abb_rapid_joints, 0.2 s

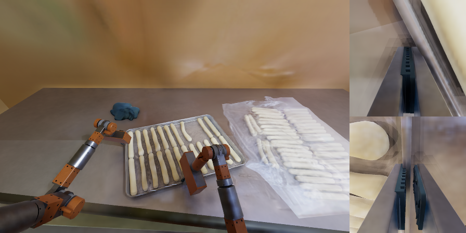R joints 120 -108 -100 -87 0 109 89, 405 -43 39, 13 24 -96, -94 -28 -19, 6. L joints -122 -87 111 -75 -10 81 -8, 670 340 24, 39 -7 -92, -19 -98 -1, 0. Torso joints 256. Base. Camera 57 0 730, 78 1 -63, 0 -100 0
T_ROB_R: MoveAbsJ [119.5,-108.2,-99.6,-87.3,0.4,108.9,89.0], vmax, fine, tool0;
T_ROB_R: g_MoveTo 6.2;
T_ROB_L: MoveAbsJ [-121.8,-86.6,110.6,-75.3,-10.1,81.0,-8.3], vmax, fine, tool0;
T_ROB_L: g_MoveTo 0.0;
Set_torso [256.2];
Set_base [0.0,0.0,0.0];

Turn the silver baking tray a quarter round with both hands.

T_ROB_R: MoveAbsJ [119.0,-109.2,-99.4,-87.2,-0.4,108.1,90.7], vmax, fine, tool0;
T_ROB_R: g_MoveTo 0.0;
T_ROB_L: MoveAbsJ [-123.3,-87.1,110.8,-72.3,-10.1,79.6,-8.2], vmax, fine, tool0;
